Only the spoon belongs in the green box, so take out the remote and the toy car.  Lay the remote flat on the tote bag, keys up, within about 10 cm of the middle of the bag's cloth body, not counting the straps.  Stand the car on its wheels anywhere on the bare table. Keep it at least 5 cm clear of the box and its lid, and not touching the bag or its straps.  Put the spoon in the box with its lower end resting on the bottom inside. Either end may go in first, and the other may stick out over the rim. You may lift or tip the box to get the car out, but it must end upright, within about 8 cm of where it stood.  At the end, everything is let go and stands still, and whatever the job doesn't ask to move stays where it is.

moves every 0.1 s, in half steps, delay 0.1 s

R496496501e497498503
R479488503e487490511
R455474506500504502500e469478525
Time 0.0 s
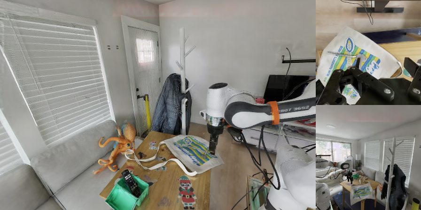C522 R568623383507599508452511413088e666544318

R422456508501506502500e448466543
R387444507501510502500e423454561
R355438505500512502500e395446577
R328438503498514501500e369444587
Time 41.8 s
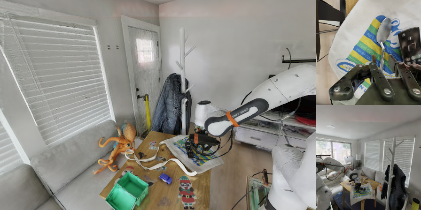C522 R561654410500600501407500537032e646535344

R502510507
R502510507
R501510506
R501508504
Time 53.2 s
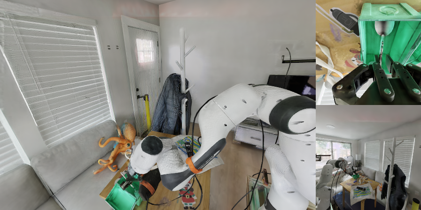C522 R458648359458586530443501418020e592544341

R519412488500502500516
R526378486500502500516
R532360487500502498540
R532352485499500496540
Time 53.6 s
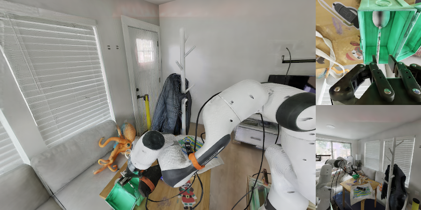C522 R458635358456584531442500418038e597542341

R528394488499498494540
R521440489498498493540
R516478492498498493532
R510500492498498491523
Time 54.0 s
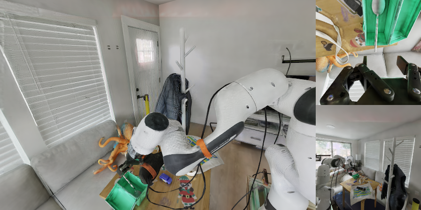C522 R461621357455584531442500419073e604539340

R510504492498498491515
R508502492498498491506
R506500493497498495500
R501496496
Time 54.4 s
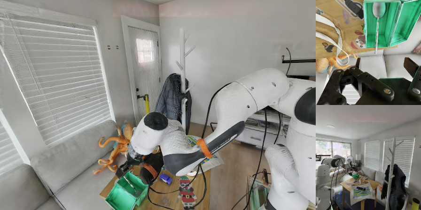C522 R462623356458585530443501418088e604539340

R500494500
R499494504
R499496504
R499498504
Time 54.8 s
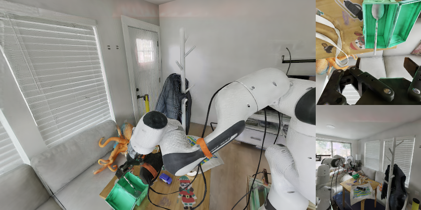C522 R462622356458586530443501418088e604539340

hold
hold
hold
hold
